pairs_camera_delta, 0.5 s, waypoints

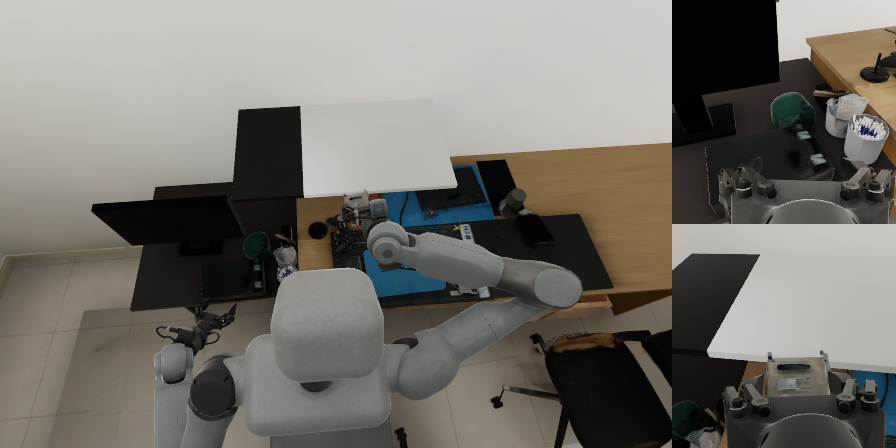R 66 -67 1082, -19 -36 91, 97 -22 11, 75. L -388 269 1223, 18 -41 89, 98 19 -11, 89. Camera 1328, -1 -48 -88

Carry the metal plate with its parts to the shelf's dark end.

R: position x=-181 y=-65 z=+56 rotation rx=-0.1 ry=-5.5 rz=-10.5 grip=-15
